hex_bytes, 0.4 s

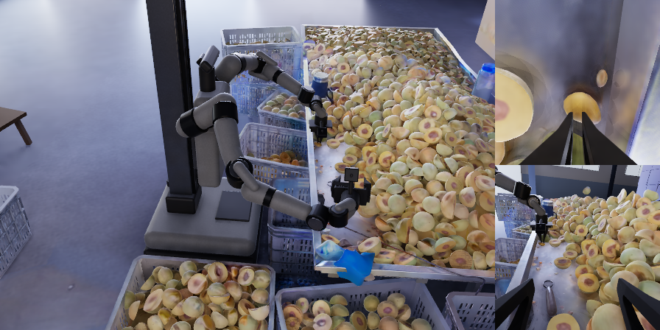R 349 861 1172, 25 -3 97, 96 -9 -25, 76. L 330 1040 1722, 2 100 -1, -100 2 7, 8. Base. Camera 1461, 0 56 83, 100 0 0

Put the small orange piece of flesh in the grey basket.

8008008008008008002728DD7A67FF7FD80A805E91800800800
